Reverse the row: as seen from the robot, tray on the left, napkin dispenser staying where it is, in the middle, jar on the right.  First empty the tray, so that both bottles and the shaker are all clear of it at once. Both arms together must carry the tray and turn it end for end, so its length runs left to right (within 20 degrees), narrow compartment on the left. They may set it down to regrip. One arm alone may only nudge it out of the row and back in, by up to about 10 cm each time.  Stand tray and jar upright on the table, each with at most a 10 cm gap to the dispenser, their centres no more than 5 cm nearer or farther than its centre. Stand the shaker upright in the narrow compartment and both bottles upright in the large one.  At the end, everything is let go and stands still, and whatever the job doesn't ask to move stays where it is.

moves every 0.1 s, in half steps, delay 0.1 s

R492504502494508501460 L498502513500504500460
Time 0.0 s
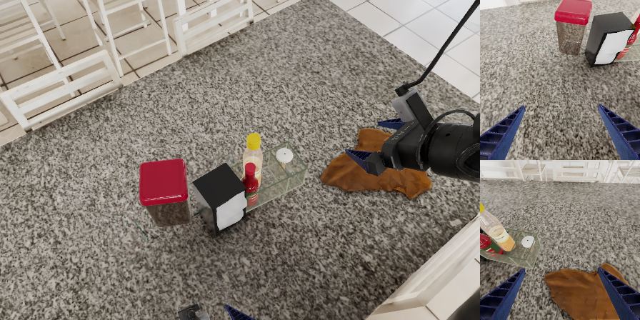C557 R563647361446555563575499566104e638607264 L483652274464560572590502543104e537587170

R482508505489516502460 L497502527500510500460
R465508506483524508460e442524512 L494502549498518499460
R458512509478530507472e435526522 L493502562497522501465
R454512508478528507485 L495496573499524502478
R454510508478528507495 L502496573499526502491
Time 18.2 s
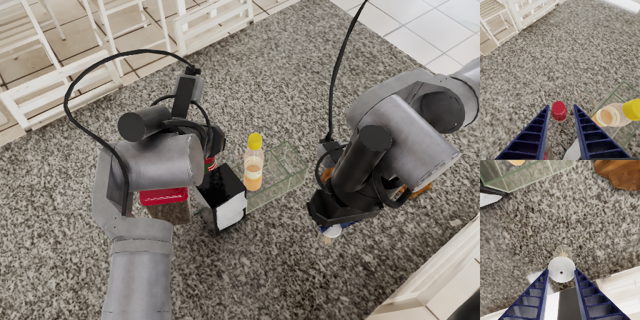C557 R543657313491599508597507524037e604584342 L484645363516564575598500480036e478599247

R496526440500466500490
R497518453499476502490
R495520461499474502504 L506498499500502500514
R492528454500464500500e472506489 L509496497500504500514
R490536450500460500490 L517492492500506500508
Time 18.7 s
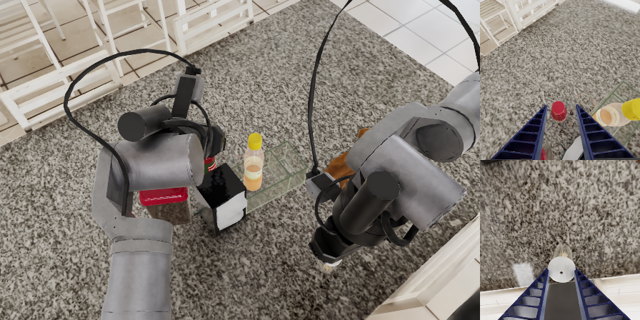C557 R542663301489599505588507548037e600587339 L484644363516564575598500479045e478599247

R489536462500460500490 L519490489500508500500
R490538475500470500504 L526488486500510500500
R489538483500478500500 L528486483500510500500
R495536492501488498490 L533486479500510500500
R498530499 L534486477500512500500
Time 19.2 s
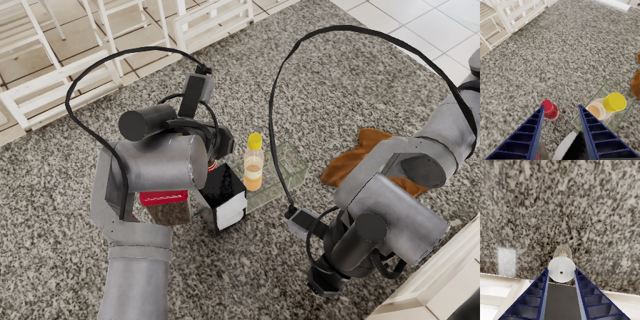C557 R540671294488599502572507569037e594589336 L489641360521564574596500473049e477598245

R498518499500500500504 L535488475500512500500
R499508497 L535488475500510500500
R498500496499498502520 L537492476500510500500
R498498496500498500520 L537494476500512500500
R498490499500500500513 L535500480500512500500
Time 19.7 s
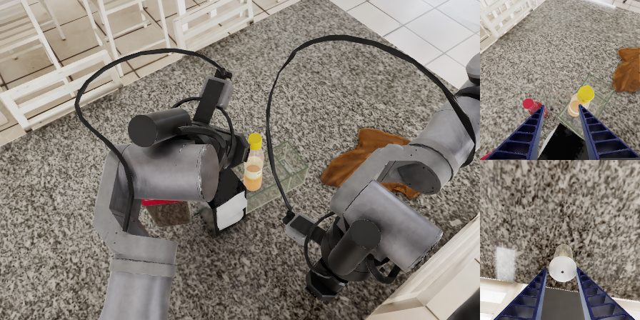C557 R540675294489599502571507570049e594590335 L498638354528564571593500463049e476599240

R497480501 L533504483500510500500
R496484499 L521504490
R496484502e503502499 L513504494
R499480502e504502501 L511506498500504500500
R498480499 L514508497
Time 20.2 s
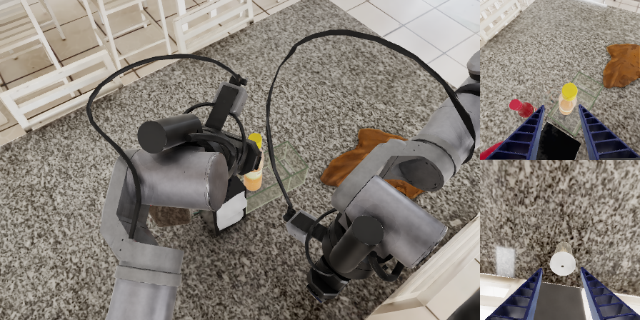C557 R540672294489599502571507570056e594589335 L503638351532564570591500458049e476600239

R498484499 L511506498500504500500
R497486501 L510504499
R496486502 L510504499
R496486502 L510504499498502499500
R496486502 L512504500
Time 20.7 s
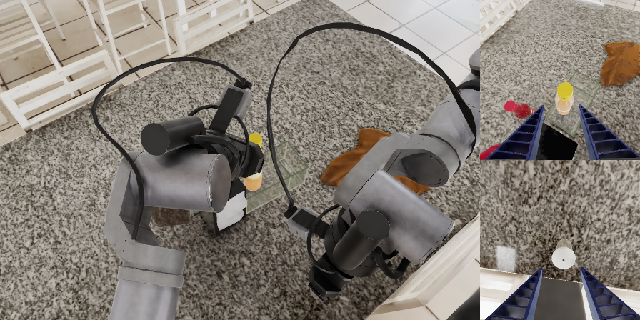C557 R540668293489599501571507570056e594589336 L505639350533564569590500456049e476600239

R499490502 L509504501500504500500
R499494502 L507504500
hold
hold
hold
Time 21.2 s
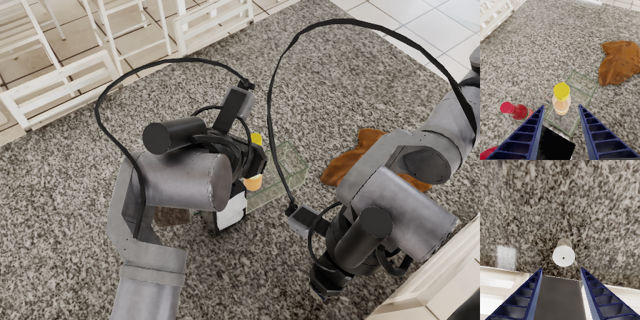C557 R540666293489599501571507570056e594588337 L506640350535564568589500455049e477600239

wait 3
R502504525507502504475 L511518519
R506508549513504509475 L523538539
R512508563515506510486 L520536535
R511504564515508510500 L512526522
R510504569518508509500 L507518519
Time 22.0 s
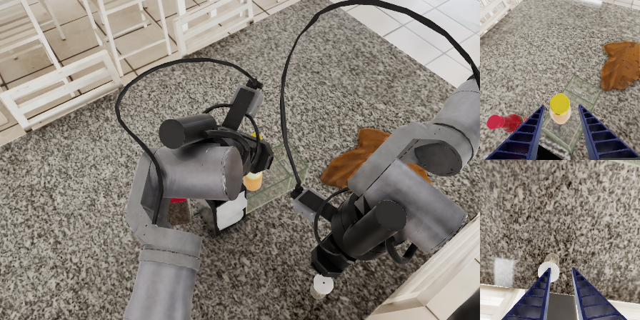C557 R541667305482598512573505568032e599587339 L509645356535564568589500454049e480601244

R507500567517506511500 L507512512500498500464
R507498567515506510500 L502504504500498500464
R506496568517508511500e538500504 L502502501500500500477
R504498538510504507500e525506498 L501502498500500500488
R502498537508504505500 L501502498498500499488
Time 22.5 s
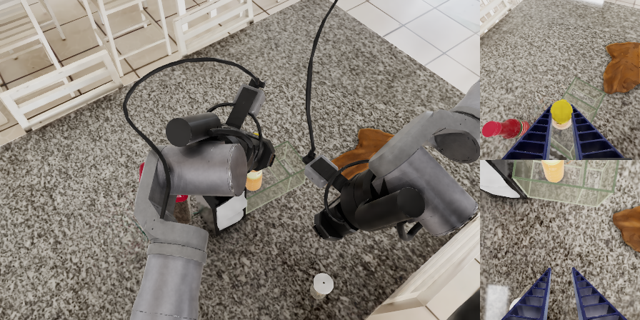C557 R542666322475593528577502564032e608584342 L510647358534564569589500455026e482601246

R496492557513506509500 L501500498498500499488
R499492571518508509500
R498498539510504507500
R498500539510504507500 L500488500
R495496559515506510500 L500476500
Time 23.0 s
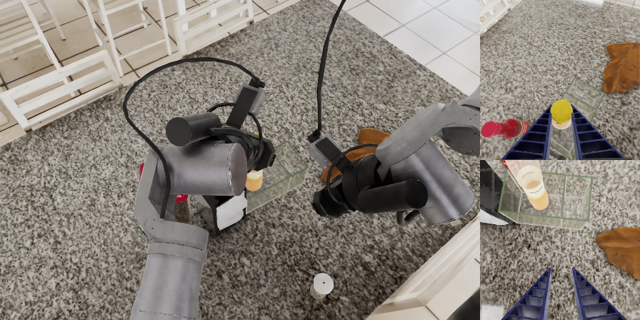C557 R541664335469587539580501560032e612583343 L511647358535565568589499455026e482601246

R496496572518508509500 L496468502
R498500539509506504500e514510493 L495476504
R495502540511506505500e514516490 L498462503
R487500556515506510500 L499442502
R487502561517506511500 L496432507
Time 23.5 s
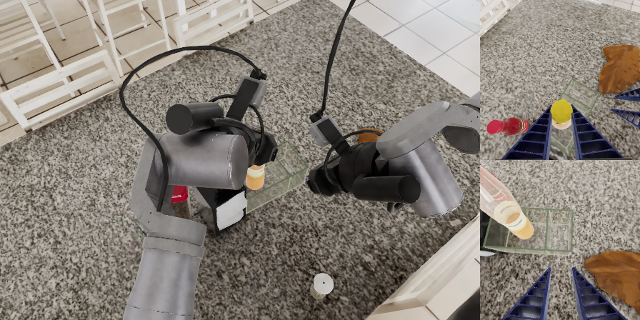C557 R539663350466578552583499556032e616584342 L511641357535565567589499455026e480600247

R494502542510506507500 L497454505
R495508530507504504500 L498464503
R489508528508504505500 L497468501
R490510527508504505500 L496468502
R492512519507502504500 L498474503
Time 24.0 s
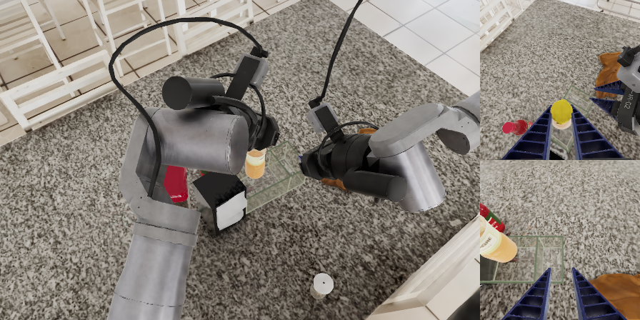C557 R536663361463570562586500551032e616585341 L511631358535565568589499455026e478597249

R495510516506502502500 L498476503
R493508510 L498480503
R495506508503500502500 L496482502
R495504508e504512491 L499484502
R495506504502500501500 L499484502
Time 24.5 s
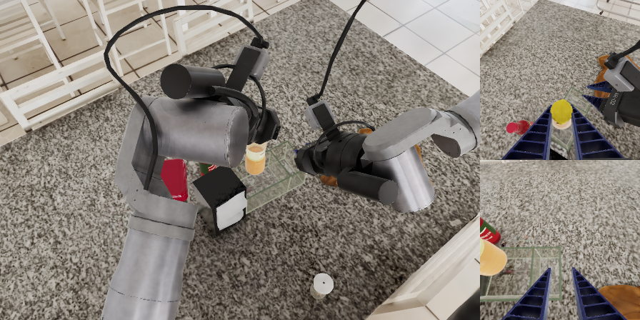C557 R535664366463566565587499550032e615587340 L511627358535565568589499455026e477596250

R496504507502502504500 L498484503
R494504506 L496486502
R497506501 L496490502
R497502498 L497494501
R497502498 L497494501
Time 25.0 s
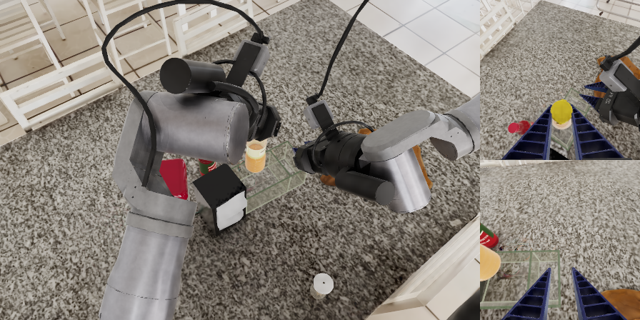C557 R534665367463564567587500549032e615588339 L511625358535565568589499455026e477595250

R497502498 L497494501
R498502496 L496496502
R498502496 L499498502
hold
hold
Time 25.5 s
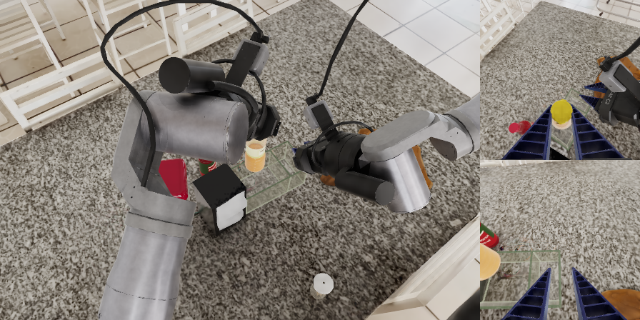C557 R534665367462564567587500549032e615589339 L511625358535565568589499455026e477595250

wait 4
R497524501 L492492519
R496548499 L487486539
R501550498 L489494560
R504540501 L493508569
R503526502 L496514554
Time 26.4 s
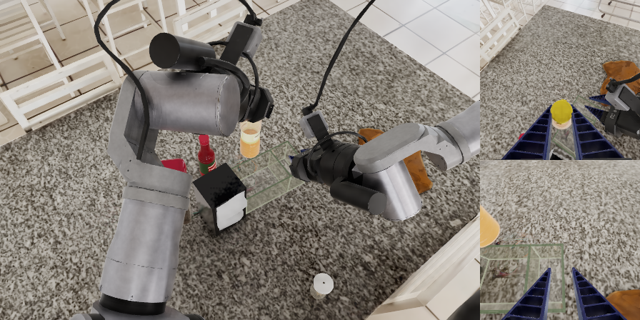C557 R533673367462564566587500550032e613592336 L508623367534564569589500455026e478592257

R504514501501502498469 L505532544
R502504501501500498469 L514548545
R501504498500500500483 L516546534
R502502501 L517552521
R503500499 L526564512
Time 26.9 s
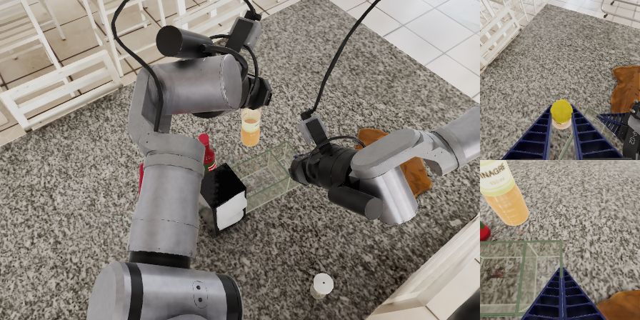C557 R533675367462564567587500549004e613593335 L509631379534564569589500455026e484590267

L527564506
L519556500
R502498501 L514552497e506506499
L510546495e499502497
L502534494
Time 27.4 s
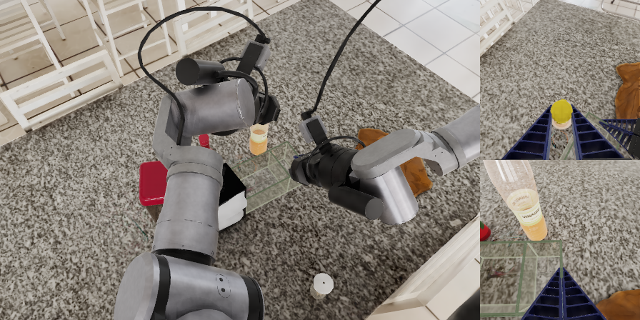C557 R533675367462564567587500549004e613593335 L514644380535564569589499455026e489592268

L499516497
L504510498
L506506499500502500525
L507502497500502500525
L503488495500500500517e482490495
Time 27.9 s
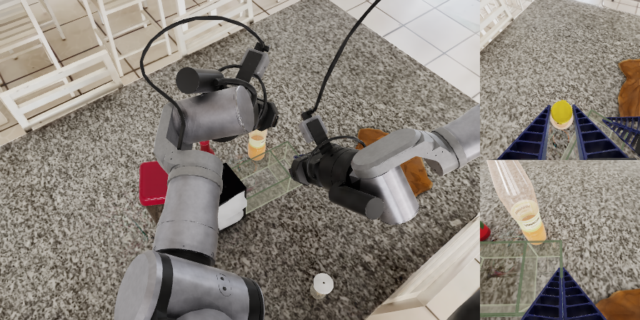C557 R533675367462564567587500549004e613593335 L513647380534564569589500455032e489592268

L501474491e474488492
L498464492
L501468491
L500474493
L499480494
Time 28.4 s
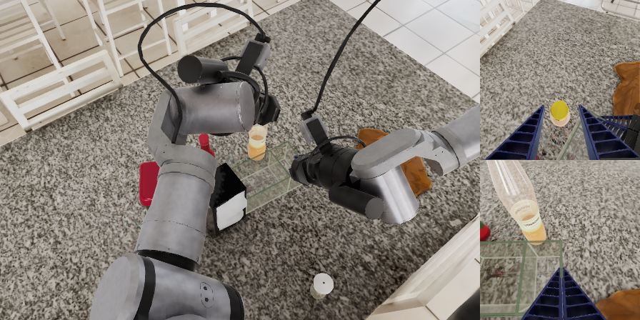C557 R533675367463564567587500549004e613593335 L513641379534564569589500455049e485590266

L498482496
L498484496
L499486497
L499488497
L497488498
